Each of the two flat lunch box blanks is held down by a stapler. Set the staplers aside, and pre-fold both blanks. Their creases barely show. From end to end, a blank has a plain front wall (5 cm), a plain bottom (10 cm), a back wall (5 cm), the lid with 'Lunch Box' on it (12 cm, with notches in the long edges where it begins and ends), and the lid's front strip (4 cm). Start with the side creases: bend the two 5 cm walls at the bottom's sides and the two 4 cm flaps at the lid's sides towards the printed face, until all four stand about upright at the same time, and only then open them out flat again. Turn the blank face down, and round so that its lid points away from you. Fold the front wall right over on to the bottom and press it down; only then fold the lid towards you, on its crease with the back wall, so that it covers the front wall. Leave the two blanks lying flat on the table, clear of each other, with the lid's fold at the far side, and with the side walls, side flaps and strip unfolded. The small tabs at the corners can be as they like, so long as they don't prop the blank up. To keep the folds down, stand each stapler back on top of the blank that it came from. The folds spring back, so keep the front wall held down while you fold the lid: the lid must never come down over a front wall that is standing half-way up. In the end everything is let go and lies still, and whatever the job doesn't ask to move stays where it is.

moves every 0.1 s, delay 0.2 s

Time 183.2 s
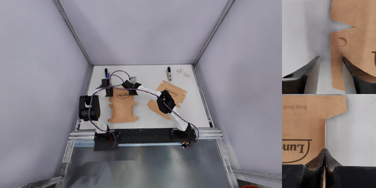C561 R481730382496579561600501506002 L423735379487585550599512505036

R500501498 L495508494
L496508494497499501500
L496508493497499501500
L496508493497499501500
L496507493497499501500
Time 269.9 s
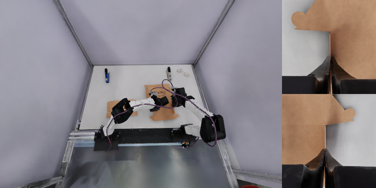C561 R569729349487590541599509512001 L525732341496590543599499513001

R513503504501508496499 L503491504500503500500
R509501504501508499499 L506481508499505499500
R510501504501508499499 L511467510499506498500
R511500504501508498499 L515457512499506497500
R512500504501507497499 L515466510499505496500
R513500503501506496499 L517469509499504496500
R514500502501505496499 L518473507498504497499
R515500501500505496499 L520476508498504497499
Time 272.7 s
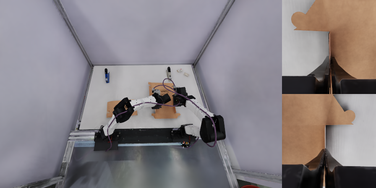C561 R573728350495590543600503505002 L530729346499589545600498504002

L497510502497501501500
L497509502497501501500
L497508502497501501500
L497507502
L497507502
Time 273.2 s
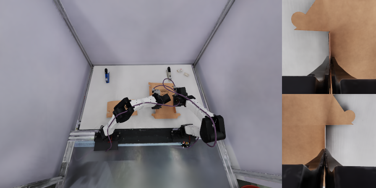C561 R574728350496590543600503504002 L530730346500589545600498504001

L498507501
L498507500
L498506500
L498504500
L498501500
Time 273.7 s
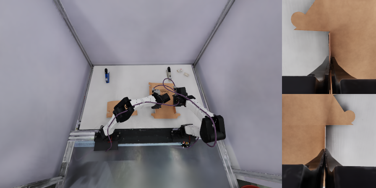C561 R574728350496590543600503503001 L530731346501590544600498502001

hold
hold
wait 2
R499500501500499500521 L498500500500499500522
R499500501500499500521 L499500500500499500522
R498500501501500501518 L499500500500499500519
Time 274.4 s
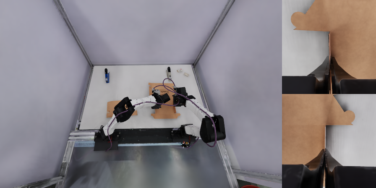C561 R574728350496590543600503503001 L530732346500590543600498503001

R494499504502502504500 L512497496501502496500
R493499504502502505500 L518497493501503495500
R493499504502502505500 L519497493501503494500
R493499504502502505500 L518497494501503494500
R494496508502503505515 L516489505502503494514
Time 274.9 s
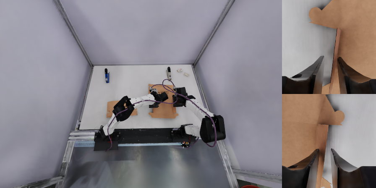C561 R575728349498591541600499506021 L524732348494591542600504506023

R496494512502504505515 L512480516503503494514
R497487523502503506518 L508474530504502493519
R496480536503502507508 L507469540506502491509
R496481533504501507506 L503475535504501493506
R496483534504500509507 L500477539505501490506
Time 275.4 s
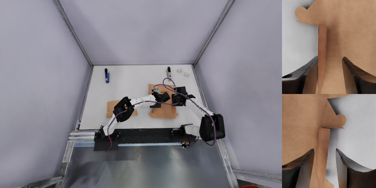C561 R574728350497591541600502503038 L529730348499590544600500503038

R496487534503499512506 L502477541507502487506
R497488535503498512500 L504478538507502486505
R500487541505498514505 L499475542509501483505
R501486543507497516505 L497470545511501480505
R502487539507496515500 L498468540511502480500
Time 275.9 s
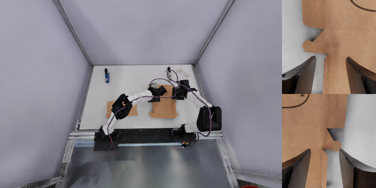C561 R575723365489589544599514498050 L527728363505587549600492504051

R506488541508496517500 L496467543513501477500
R508488541509496520500 L495468545514501474500
R511491539510497523500 L491474540514500472500
R513494536511497525500 L490475539515500469500
R509496526511497526500 L495475533516500468500
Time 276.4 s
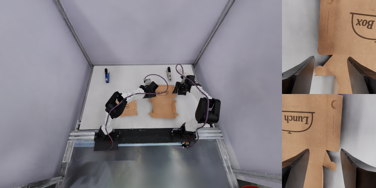C561 R580722378474583549594533495054 L520727375517581556596474507055

R506497521511496526500 L501474527516501466500
R502497516511496524500 L507473522516501467500
R499498513511496523500 L510472519515501468500
R495501509509496519500 L512475516513501473500
R493505505507497515500 L512482513510501479500
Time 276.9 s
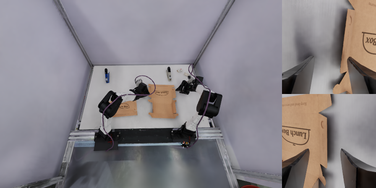C561 R588726385455570556582557493054 L512732381534569564586450509055

R491506501505497511500 L510484510508501485500
R490507499503497508500 L510489509506502489500
R491506499503497506500 L508494509505502492500
R492507499503497504500 L507499507504502494500
R492507497502497504500 L504500506503502495500
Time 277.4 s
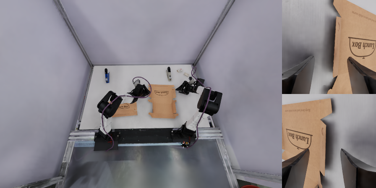C561 R588728388447561559574567497054 L514730383544557570576435505055

R493508497501497504500 L504500505502502495500
R493508497501497504500 L503503504502502496500
R493510496501497504500 L503506503501502497500
R493508495501497504500 L501506502501502497500
R493505495501498503500 L500507501
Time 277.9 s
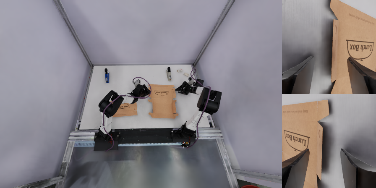C561 R588731388447560560574568498054 L516731385545554571574433503055

R494505494499498503500 L499507499
R494505494499498503500 L499507499
R495505493498498503500 L498507498
R495505493498498503500 L498507498
R495505494498498503500 L498507498
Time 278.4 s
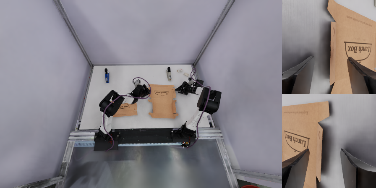C561 R587731389446558561573568500054 L516731385546551572573431502055

R495505494498498502500 L498507498
R497505495 L498507498
R498505495 L498507498498500502500
R498505495 L497507497498500502500
R499505496 L497507497498500503500
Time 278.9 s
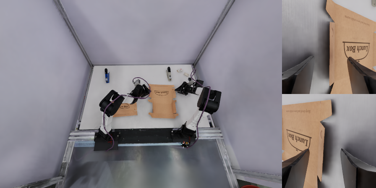C561 R586731388444556560571570501054 L516731385549550572571430501055

R499505496 L497507497498500503500
R499505496 L497507498498500502500
R498509497498500499488 L503506497498499502496
R497512497498499499488 L509506496498498502500
R491512498498499499489 L515506496498498502493
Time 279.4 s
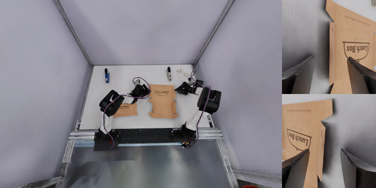C561 R586731388443556560571570502053 L516731386549550572571430501054

R486509500 L520506498498498502500
R481507499 L522506497498499502495
R478505499 L521505496
R479504498496501494500 L517507495497500506500
R479504497495502489500 L515509495496500510500
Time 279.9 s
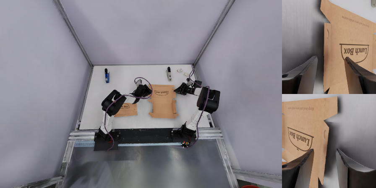C561 R582732388440554559570571505039 L521731386548550572571430501045

R483505497494502482500 L513510495494501517496
R488506497494502477500 L510512494494502522500
R495506498494502473500 L507512493493503527500
R500507498494502471500 L504511492493503529500
R503507498493502470500 L501511492492503531500
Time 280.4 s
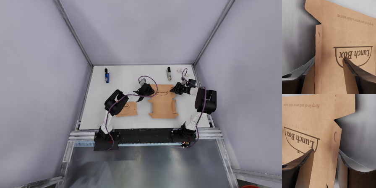C561 R574732388446562557578562506039 L526732387542558570579439503040

R504507497493502469500 L499510491492502531500
R506507497494502468494 L496510490493502532494
R508506496494503468494 L494509490493501532494
R509503496495503470493 L492506489494501530493
R509499496495503473500 L493503489495501527500
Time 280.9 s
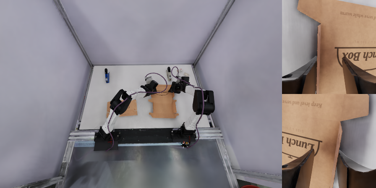C561 R572734388468578553594534506036 L529734388523573564594467504037

R511494496496503478494 L491498489496501521494
R513488497497503483495 L489494490497501517495
R514486499499503488485 L488492490498500513485
R514485502500503491488 L488491493500500510488
R511484505502503494476 L492490496502500506476
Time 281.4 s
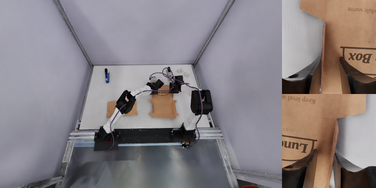C561 R572735387488586549599510506027 L528735387505580560600491504028

R510484507503503495484 L494491499502500504483
R508484508503503496500 L496490499502500503500
R504485507503501497504 L499490500502499501505
R504482507503501497519 L498486500502499501520
R503480507503501497518 L498481500502498501520
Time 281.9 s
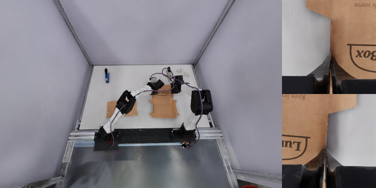C561 R575735385494588547600505504003 L526735385500581559600498502002

R502480509504501498513 L499481500502499500514
R500480512506502499500 L504481501502500498500
R500480514507502500500 L506482502503500497500
R500479515508502500500 L506481502503500497500
R499479515508502500500 L507481502503500496500
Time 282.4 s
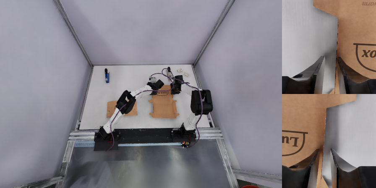C561 R576736383495590544600503504020 L524735385496581558600502503021

R499479515508502500500 L506481502503500496500
R499480515508502500500 L506482502503500497500
R499481515508501500500 L506482502503500497500
R499486511506501500500 L506482502503500497500
R499494507503501500500 L508483504504499496500
R499500504 L509483505504499495500
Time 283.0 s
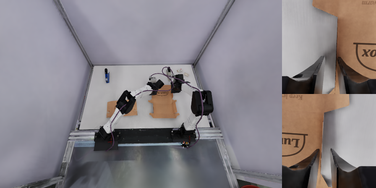C561 R576731386497588548600502504020 L523735384495582557600504503021

R499501503 L508485505504499495500
R499502502 L505488505503499496500
R500502502 L503492504503499497500
R500502502 L503497504
R500502501 L502501503
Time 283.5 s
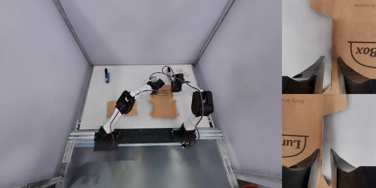C561 R576730387497587549600502503020 L524732384497581558600501503021

R500503500 L500503502
R500503500 L499504501
R500503499 L499504500
R500503499 L498504500
R500503499 L497505499
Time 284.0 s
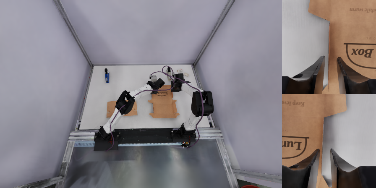C561 R576730387497586550600502503020 L525730385499580560600498503021

R500503499 L497504499
R500502499 L497504499
L497504499
L497504499
L498504499
